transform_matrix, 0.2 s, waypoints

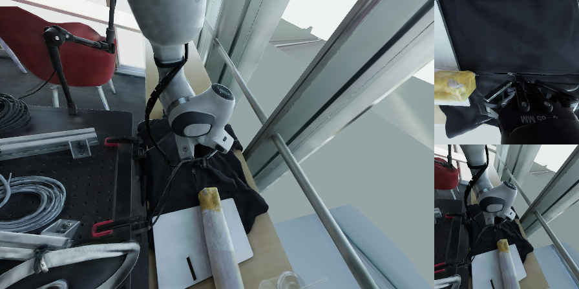R 556 89 40, 0 1 -100, -10 99 1, 9. Camera 374 -249 580, 40 58 -71, 92 -24 32
matrix: -0.995 -0.101 0.004 0.556 -0.101 0.995 0.008 0.089 -0.005 0.007 -1.000 0.040; gripper: 0.009

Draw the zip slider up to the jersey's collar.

matrix: -0.997 -0.079 0.003 0.554 -0.079 0.997 0.000 0.136 -0.003 -0.001 -1.000 0.043; gripper: 0.000
